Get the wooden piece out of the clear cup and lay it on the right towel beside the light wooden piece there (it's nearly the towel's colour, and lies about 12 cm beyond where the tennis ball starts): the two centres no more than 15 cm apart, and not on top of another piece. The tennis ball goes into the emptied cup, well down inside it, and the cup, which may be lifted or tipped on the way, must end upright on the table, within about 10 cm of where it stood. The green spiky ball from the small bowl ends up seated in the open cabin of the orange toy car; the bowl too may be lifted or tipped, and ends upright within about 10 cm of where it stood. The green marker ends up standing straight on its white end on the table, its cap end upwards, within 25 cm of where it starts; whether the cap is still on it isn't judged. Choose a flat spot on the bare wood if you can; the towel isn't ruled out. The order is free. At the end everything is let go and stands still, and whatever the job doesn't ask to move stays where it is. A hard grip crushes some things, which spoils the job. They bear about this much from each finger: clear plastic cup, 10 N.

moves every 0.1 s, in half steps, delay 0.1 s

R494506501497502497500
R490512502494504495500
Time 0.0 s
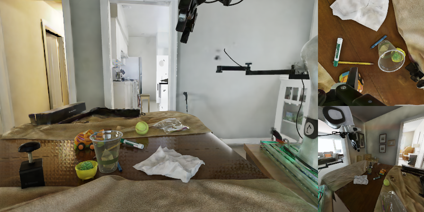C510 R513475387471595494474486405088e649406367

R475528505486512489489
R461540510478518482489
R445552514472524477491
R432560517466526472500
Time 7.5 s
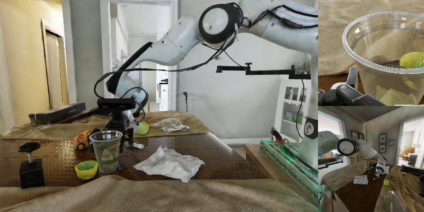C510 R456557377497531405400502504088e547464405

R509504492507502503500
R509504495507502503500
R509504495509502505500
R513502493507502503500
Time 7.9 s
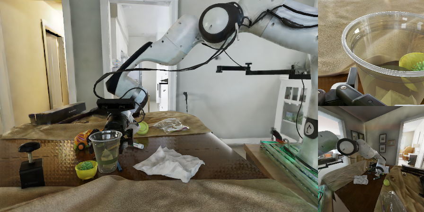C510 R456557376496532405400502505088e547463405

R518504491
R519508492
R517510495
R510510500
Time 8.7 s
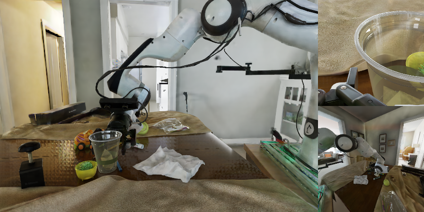C510 R458558375494535406400500506088e547458403

R496500499
R494500501
R496500502
R496500502
R496500502
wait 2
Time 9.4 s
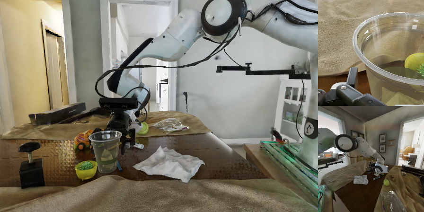C510 R458557375494535406400499506088e547458403

hold
hold
hold
hold
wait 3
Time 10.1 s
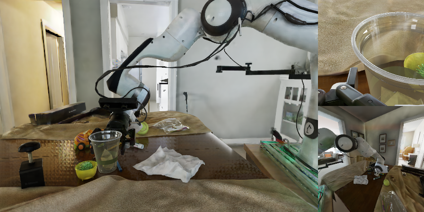C510 R458558375494535406400499506088e547458403

hold
hold
hold
hold
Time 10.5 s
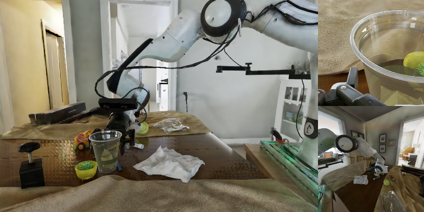C510 R457558375495535406400500506088e547459403

hold
R500498500
hold
R497500500
R496500502
R496500502
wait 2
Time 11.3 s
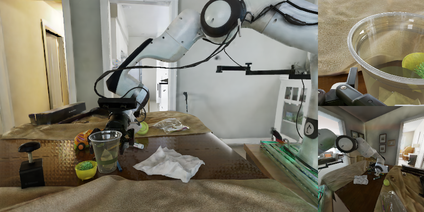C510 R457558375495535406400500506088e547459403

hold
hold
R500502500500500500489
R500502500500500500489
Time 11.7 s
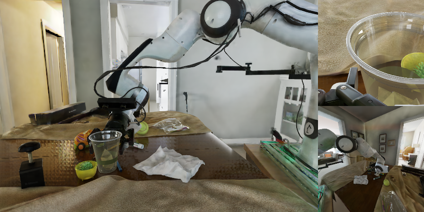C510 R457558375495535406400500506087e547460403

R500500500500500500491
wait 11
R500494500
R500486500
R500468500
R502448501
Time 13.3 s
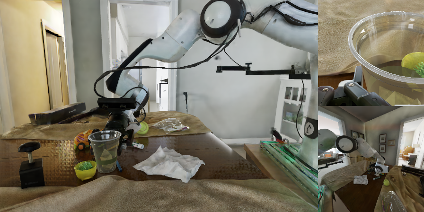C510 R456557375495535406400500506077e547459403

R503432515503502503500
R505422532503506505500
R509434559508512509500
R517448581511518512500
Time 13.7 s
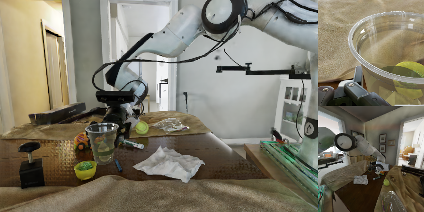C510 R454550378493536407400498507077e548456404

R522466584513520513500
R519478588515522517500
R518484586516524518500
R514486588516526521500
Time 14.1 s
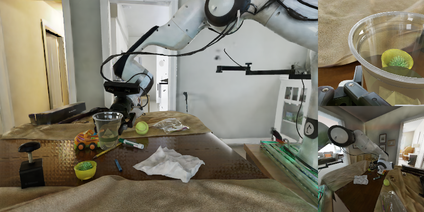C510 R455546391484541410401493514077e552450406

R511486566513522519500
R511484566513522519500
R509486572515522520500
R510486583516524521500
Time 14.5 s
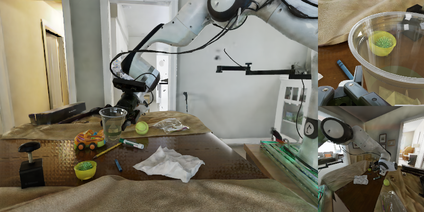C510 R455545403473545415404484522077e556446409

R511486568513520519500
R512484571513522519500
R511484576515524520500
R510486586518526519500
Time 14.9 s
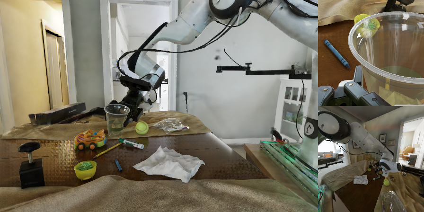C510 R454544415462548421408476530077e559443410

R513486567515520517500
R513484570515520517500
R511486576516522518500
R509486587518524519500
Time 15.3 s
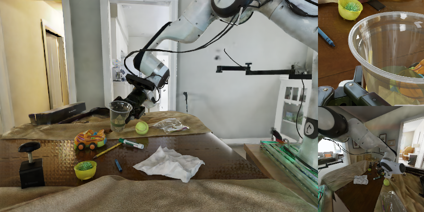C510 R454543426453549427412468535077e561441412

R513488570515520517500
R513486573515520517500
R512488577516522518500
R511486588518526519500
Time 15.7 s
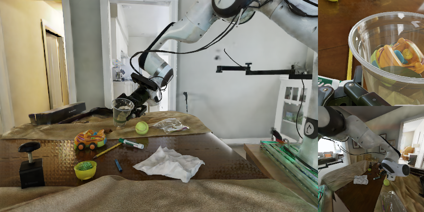C510 R454542439442550436419459541077e563440414

R513488570516520515500
R516488572516520515500
R514488578517522517500
R512486590518526519500
